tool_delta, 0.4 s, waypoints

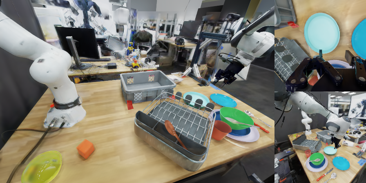R 566 366 665, -41 91 -1, 91 41 4, 60. Camera 527, 1 55 84, 100 -3 0

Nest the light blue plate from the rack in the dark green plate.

R498500499500500501501
